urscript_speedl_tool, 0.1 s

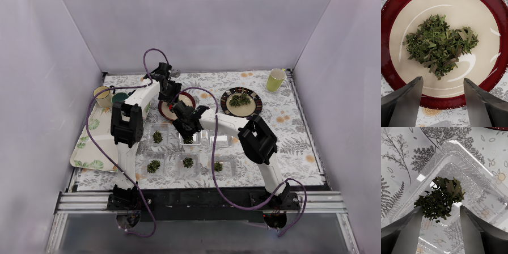R -34 894 496, -27 89 36, 77 -2 63, 45. L -113 862 671, 25 87 42, 94 -11 -33, 49. Camera 944, -2 86 51, 100 2 0

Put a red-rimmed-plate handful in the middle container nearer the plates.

speedl(in_tool([0.032, 0.007, -0.058, 0.00, 0.00, 0.00]), a=5) # right
rq_move(118) # right
speedl(in_tool([0.000, 0.000, 0.000, 0.00, 0.00, 0.00]), a=5) # left
rq_move(104) # left
